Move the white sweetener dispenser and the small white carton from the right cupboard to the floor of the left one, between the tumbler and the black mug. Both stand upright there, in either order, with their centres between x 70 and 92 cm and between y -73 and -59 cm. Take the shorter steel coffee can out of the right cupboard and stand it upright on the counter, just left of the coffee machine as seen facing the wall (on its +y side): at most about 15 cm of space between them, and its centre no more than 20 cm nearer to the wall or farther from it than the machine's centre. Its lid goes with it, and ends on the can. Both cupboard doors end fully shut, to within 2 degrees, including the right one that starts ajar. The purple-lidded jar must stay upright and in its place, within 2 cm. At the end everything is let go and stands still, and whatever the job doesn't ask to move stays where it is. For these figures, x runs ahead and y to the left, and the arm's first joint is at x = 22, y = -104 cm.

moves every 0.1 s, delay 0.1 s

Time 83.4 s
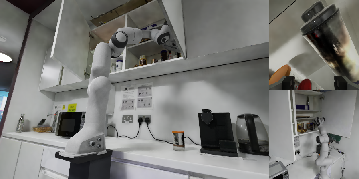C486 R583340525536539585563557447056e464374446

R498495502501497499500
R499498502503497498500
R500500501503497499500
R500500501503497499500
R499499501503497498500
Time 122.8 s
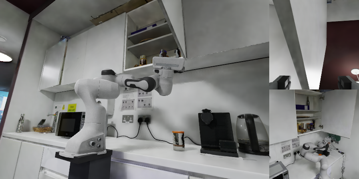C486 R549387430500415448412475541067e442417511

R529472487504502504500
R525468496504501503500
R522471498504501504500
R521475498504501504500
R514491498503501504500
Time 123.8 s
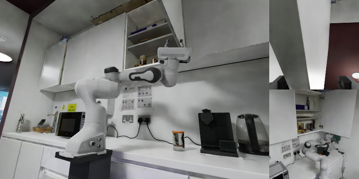C486 R555374426501414449413474543067e450413508

R507508501502501503500
R507507500502501503500
R505505499502501502500
R503502498
R501500498
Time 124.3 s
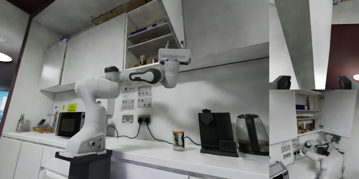C486 R557376426503414449414472543067e450412508

hold
R500498501
R500497501
R500497502
R500497501
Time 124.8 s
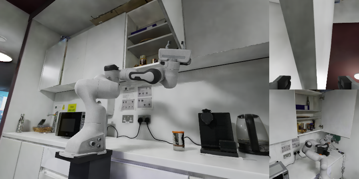C486 R557376426503415447414471543067e449409506

R500497500
R499498500
hold
hold
hold
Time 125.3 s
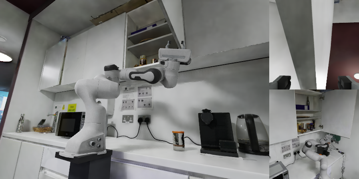C486 R557376426503415447414471542067e449409506

hold
R500500500500500500471
R500500500500500500471
R496501501500501499485
R491500504499503498506
R485500508498505498500
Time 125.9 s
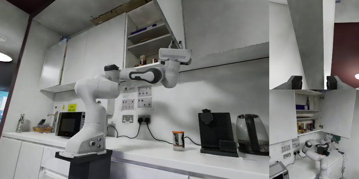C486 R558376426503415447414470542037e449409506

R482502512498506498500
R476503517497508497500
R469504523495510496500
R460505531493513496500
R454506538491515495500
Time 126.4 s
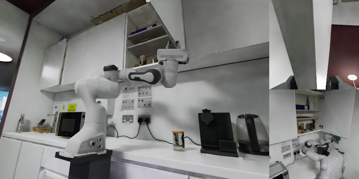C486 R554374429498414450418473550039e447410507

R447506548489518494500
R443506555488520494500
R445506560488521495500
R449506561489521495500
R456505563488521497500
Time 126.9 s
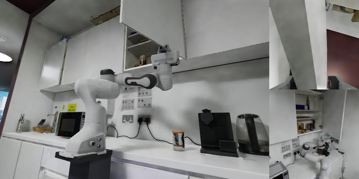C486 R540374445484409461432481570039e438418511

R463504563486521499500
R471504562487521500500
R476504561488521500500
R481504560489521501500
R486503561489521502500
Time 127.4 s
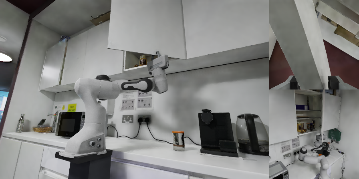C486 R530374468477405478453491588039e429430514

R493505561490521504500
R497507559492520506500e484512499
R502510559492521507500e485507498
R505511559492521507500
R508510556493520507500
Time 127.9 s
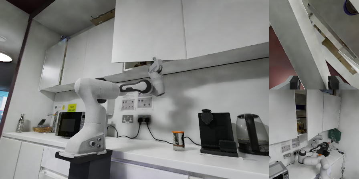C486 R530375490480402494478499598039e424436515

R510509552494519507500
R513506543495517507500e496498498
R514503536496516507500e498495498
R513501526498513506500
R513500517499511506500
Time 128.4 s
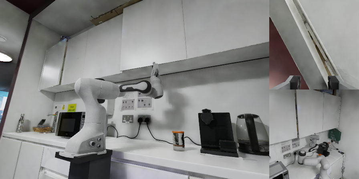C486 R535376509488401506502505600039e422437514

R508500505501509503500
R504499496500509501500
R505500497501504502500
R506500500502499504500e499486496
R506501500502498504500e498486496
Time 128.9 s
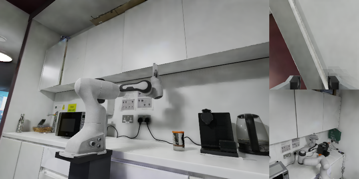C486 R536376512491401507512506599039e422437514

R506501500503498504500
R505501499503498504500
R505501499503498503500
R505502499502498503500
R505502499502498503500
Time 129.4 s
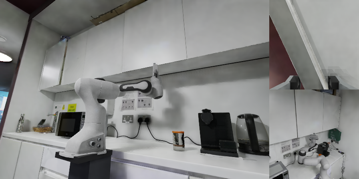C486 R537376512491401507512506599039e422436514

R504502499502499503500
R502501499502499502500
hold
hold
hold
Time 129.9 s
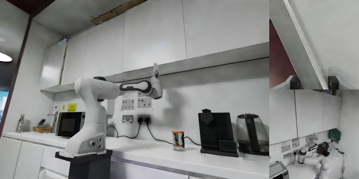C486 R538376512494400504510504599039e422433513

hold
hold
hold
R498500500499500499522
R498499499500499500522
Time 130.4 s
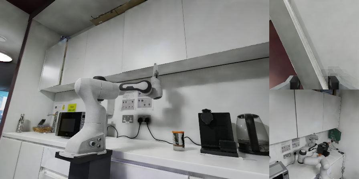C486 R538376512494400504510503599043e422433513

R497505500499499499512
R496512500498500498500
R495529500497500498500
R494545498497500499500
R488561487497500499500
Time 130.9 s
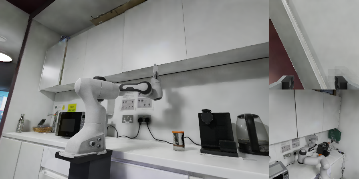C486 R537380513494400506510505599058e421433513

R482571477
R478562471499498498500
R476550468500497497500e489521500
R487521477501498498500e495513501
R500499486502499499500
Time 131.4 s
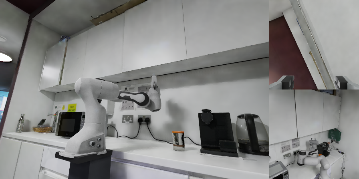C486 R533403508495400507511506599058e420437514

R504490491
R504490492503499499500
R505494494
R505496494
R505497495
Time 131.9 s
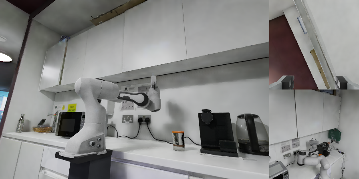C486 R533402506494400506512506599058e419437514

R505497494
R504497495
R502498496
R501499497
hold
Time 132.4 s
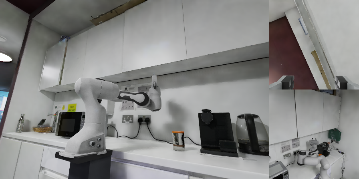C486 R534401505495400504511504599058e420437514

R499501501
R498501502
R498502502
R498502502
R498501501
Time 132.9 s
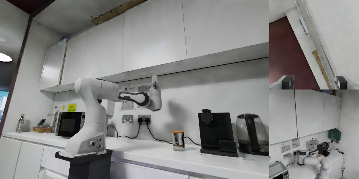C486 R534401505494400504510503599058e420438514

hold
hold
hold
hold
hold
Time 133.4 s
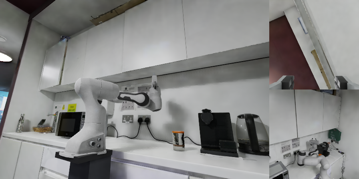C486 R534401505493400505511504599058e420439514

hold
hold
hold
hold
hold
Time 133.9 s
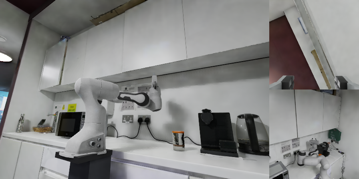C486 R534401505493400505511504599058e420439514

hold
hold
hold
hold
hold
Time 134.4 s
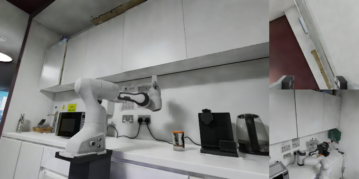C486 R534401505493400505511504599058e420439514

done
